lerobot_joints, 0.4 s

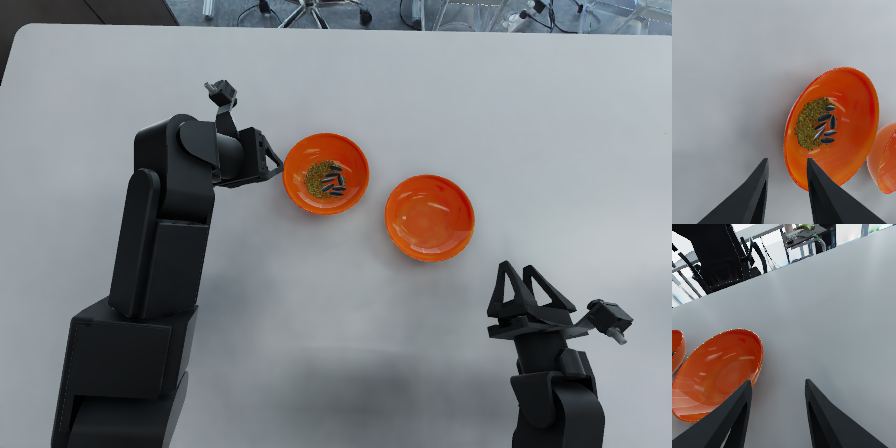R joints 15 1 -6 -115 -19 -5 30, 378 -239 98, 94 -1 -34, -12 -95 -29, 40. L joints 35 -8 -14 71 41 17 -86, 544 132 77, 21 -45 -87, 1 -88 47, 29. Camera 349 22 552, 21 1 -98, 1 -100 0
{"right_j1.pos": 14.8, "right_j2.pos": 1.3, "right_j3.pos": -5.5, "right_j4.pos": -114.9, "right_j5.pos": -18.9, "right_j6.pos": -5.2, "right_j7.pos": 29.6, "right_grip.pos": 40, "left_j1.pos": 34.9, "left_j2.pos": -8.4, "left_j3.pos": -14.2, "left_j4.pos": 71.4, "left_j5.pos": 40.8, "left_j6.pos": 16.6, "left_j7.pos": -85.6, "left_grip.pos": 29}

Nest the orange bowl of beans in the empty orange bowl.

{"right_j1.pos": 14.8, "right_j2.pos": 1.4, "right_j3.pos": -5.5, "right_j4.pos": -114.9, "right_j5.pos": -18.9, "right_j6.pos": -5.3, "right_j7.pos": 29.6, "right_grip.pos": 40, "left_j1.pos": 35.0, "left_j2.pos": -8.1, "left_j3.pos": -16.5, "left_j4.pos": 66.8, "left_j5.pos": 43.4, "left_j6.pos": 15.7, "left_j7.pos": -80.0, "left_grip.pos": 30}
